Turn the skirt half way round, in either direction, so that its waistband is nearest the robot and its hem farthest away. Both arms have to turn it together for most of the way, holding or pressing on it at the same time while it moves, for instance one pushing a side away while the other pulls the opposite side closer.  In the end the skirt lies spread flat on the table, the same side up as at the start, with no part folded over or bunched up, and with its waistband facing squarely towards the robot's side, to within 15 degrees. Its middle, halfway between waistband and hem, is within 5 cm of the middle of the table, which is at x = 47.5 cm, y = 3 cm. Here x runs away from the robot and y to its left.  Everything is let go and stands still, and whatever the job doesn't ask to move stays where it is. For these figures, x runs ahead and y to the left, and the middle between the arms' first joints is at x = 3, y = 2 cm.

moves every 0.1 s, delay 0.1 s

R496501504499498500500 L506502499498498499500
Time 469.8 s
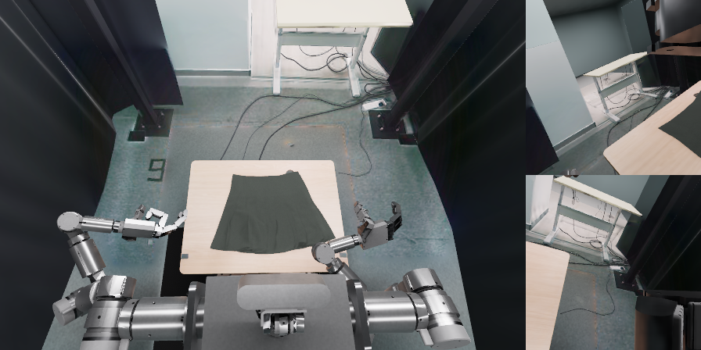C564 R617759335500538593404474511124e598758242 L402756335497537593600498504129e367743258

R491503508497495499500 L510504499496496499495
R490503509497494499500 L512504499496496499500e496499489
R491503509497494499500e497499495 L512504499496496498500e492497487
R490503508497494499500e497499495 L512504498495496498500
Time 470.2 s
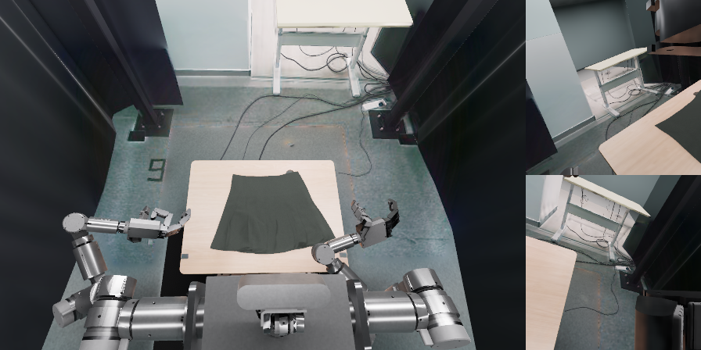C564 R613760339494541591403476504124e599758242 L406757334493543590600497509124e367744255

R491503507497495500500 L511503499496496499500
R491503508498495500500 L511503500496496499500
R490503508498494499500 L512505499496496498500e502502493
R490503508497494499500 L512504499496496498500e502502493
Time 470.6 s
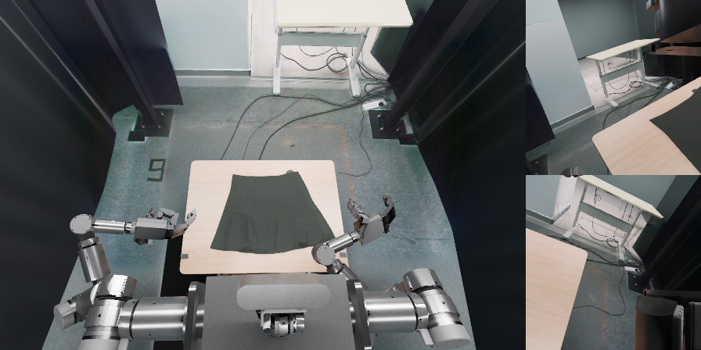C564 R610761341488545589403477498124e599758242 L412759333490549586599496514124e369745253

R490504509497495499500 L512504499495495499500
R490504509497495499500 L512504499496495499500
R490503507497494499500 L510504500496496498500
R490503507497494499500 L510504500496496498500
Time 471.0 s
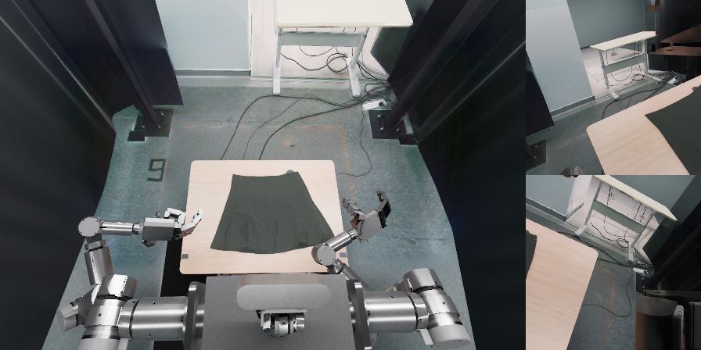C564 R606763345482549585403479491124e600758242 L417761332486556581598496520124e371747251

R489504508497495499500 L512504499496496499500
R489504508497495500500 L512504499496496499500
R489504507497494500500 L512504500496496498500
R490504507498494499500 L512504500495495498500
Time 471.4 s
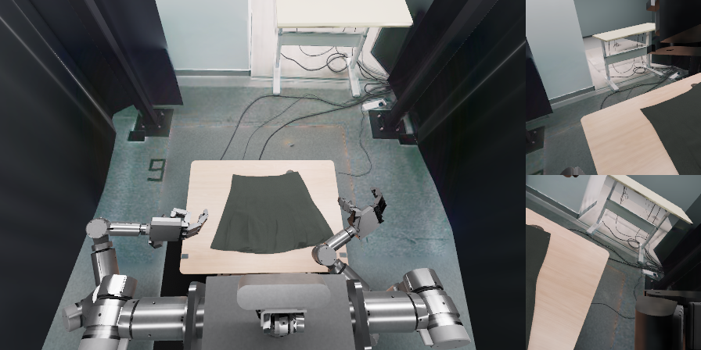C564 R602764348476553581403479485124e602759243 L423762331483562576597495525124e374749250

R490503507498495499500 L511504500496495499500
R490503507497495499500 L511504500496496499500
R489504507497494499500 L511504499496496498500
R489504507497494500500 L511504499496496498500
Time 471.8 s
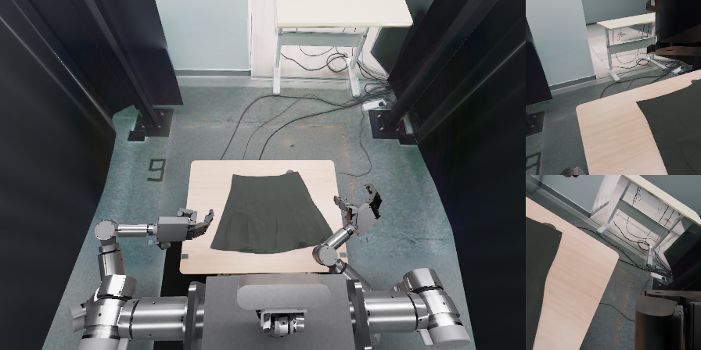C564 R598766350471556577404481478124e603759243 L428764330480568571595495531124e378751249

R489504507497494500500e498500498 L512505499495496499500
R489504507497494499500e498500498 L512504500496496499500
R490504506497495499500 L510504500496496499500
R489504506498495499500 L510504500496495499500
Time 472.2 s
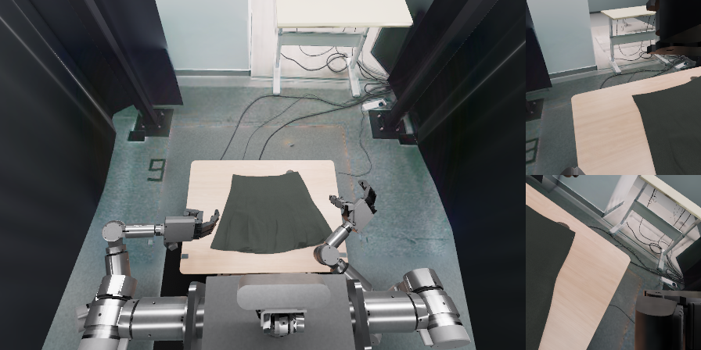C564 R594767353465560572406481471124e604759244 L434766328477573564593497537124e381752248

R488504506498494499500 L512504500496495498500
R489504506497494499500 L512505500496496498500
R489505506497495500500 L512505500495496499500
R488504506497495500500 L512504499495495499500
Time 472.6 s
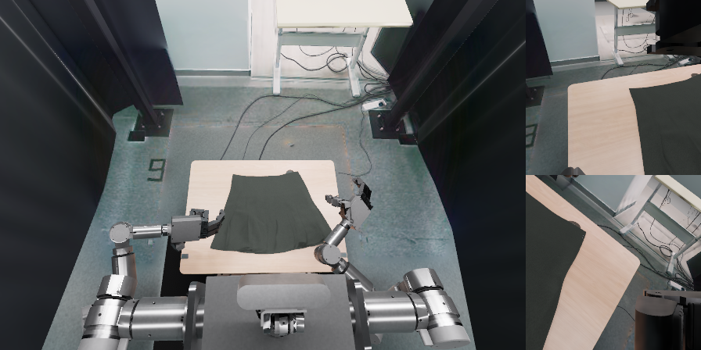C564 R590769356461563567408481465124e606759245 L439768327475578557591498542124e385754247

R489504506497494499500 L510503500496496499500
R489504506498494499500 L510504500496496499500
R489504505498495499500e498500499 L512505500496496499500
R489505505497495499500e498500499 L512505500496496498500
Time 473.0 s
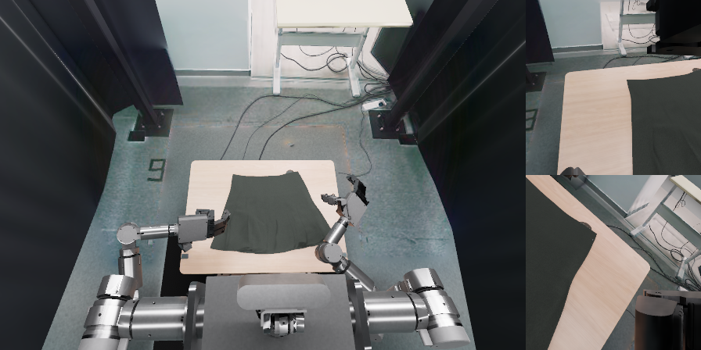C564 R586770358457566562411482458124e607759246 L445770327474582550588500547124e389755246

R488505505497494500500 L511504500496495498500
R488505505497494500500 L512505500495495499500
R489504505497495499500 L511505500496496499500
R489504505497495499500 L511504499496496499500
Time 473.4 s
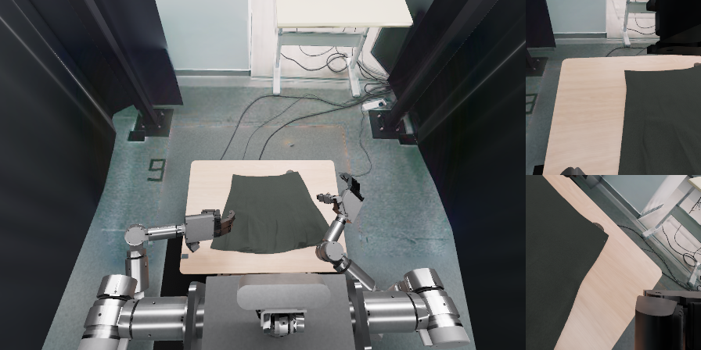C564 R581773360454570555414481452124e607759247 L450772326473586543585501552124e394756246

R489505504498494500500 L511504499495496499500
R489504504498494500500 L511505500495496499500
R489505505497494499500 L512505500496495499500
R488505505497494499500 L512505500496495498500
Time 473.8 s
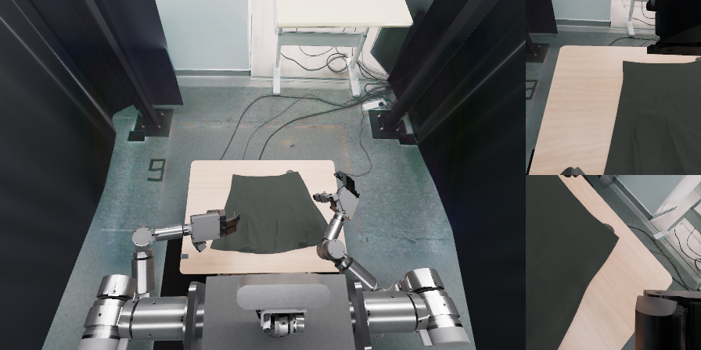C564 R577775362450572548419480446124e609759249 L456773325472589535582504557123e399757245

R489504504497495499500 L511505500496496498500
R489504504497495499500 L511505500496496499500
R489505504498494500500 L511505499495496499500
R488505503498494500500 L512505499495496499500
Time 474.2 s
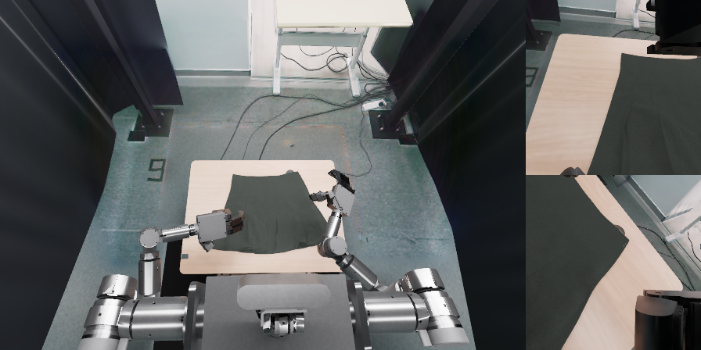C564 R573777364448575541423479440124e610759251 L461775324472592527579506561123e404757244

R488505503497494499500 L512505500495496499500
R488505504497494499500 L512505500495495499500
R489504504497495500500 L511505500496496499500
R489504503497495500500 L511505500496496499500
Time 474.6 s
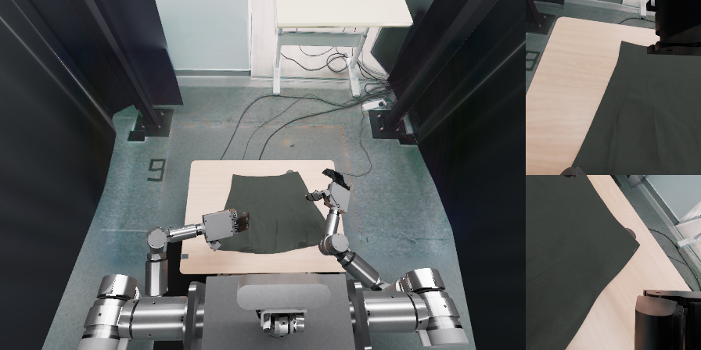C564 R569779365446577534427477435124e612759254 L466777323473594519576509564123e409758243

R489505503498495499500 L511506499495496499500
R489505503498494499500 L512506499495496498500
R488505502497494499500 L512505500496495498500
R488505502497494499500 L512505499496495499500
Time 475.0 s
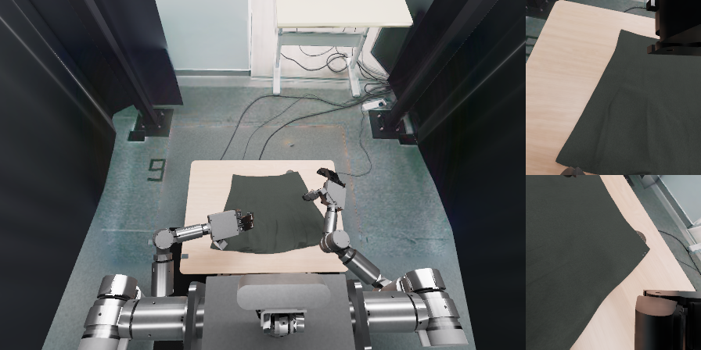C564 R565781366445580526432476430124e613758257 L472779322474596510572512568123e414757242

R489505503497495500500 L511506499495496499500
R490505503498495500500 L511506500495496499500
R489505502498494499500 L511505500496496499500
R489505502497494499500 L512505499496496499500
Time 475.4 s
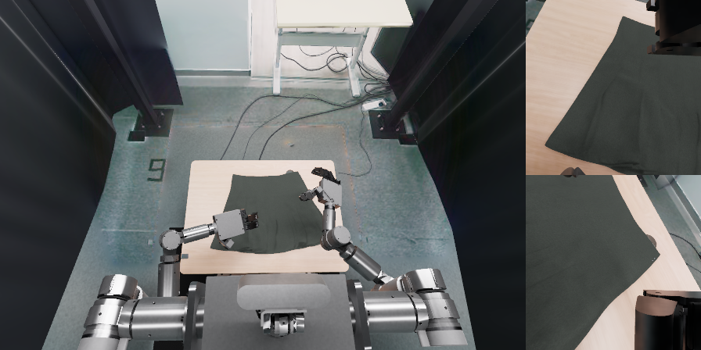C564 R561783367445581519438475426124e615757260 L477781321475597502569516571123e420757240

R488505502497494500500 L512506499495496499500
R488505502497495500500 L512506499495496499500
R489504501498495499500 L511506499495496499500
R489504501498494499500 L511506499495496499500
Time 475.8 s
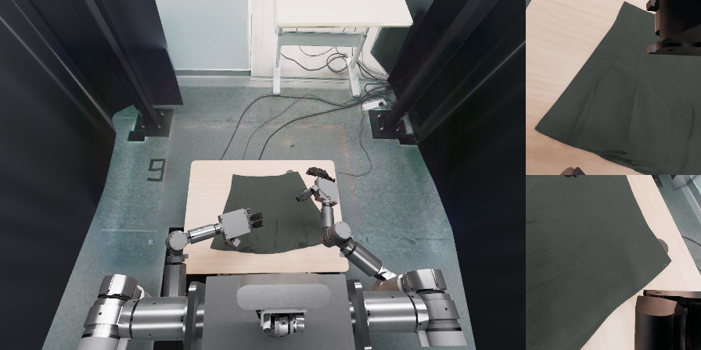C564 R557786368445583511443473423124e616756264 L482783320477597493565520573123e425756239

R489505501497494500500 L511506499496496499500
R489506501497495500500 L512506499495496499500
R489506501497494499500 L512506499495496499500
R489505501497494499500 L512506499496496499500
